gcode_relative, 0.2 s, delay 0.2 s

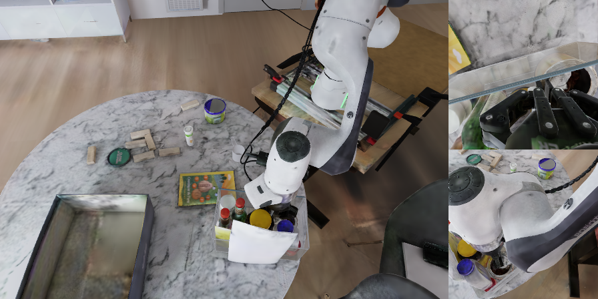R 587 217 63, 0 0 -100, -44 90 0, 10. Camera 914 383 842, -39 -46 -80, -76 65 0

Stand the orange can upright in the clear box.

G91 G1 X-2.0 Y-0.3 Z-1.7 A0.0 B0.1 C0.0 S24.7
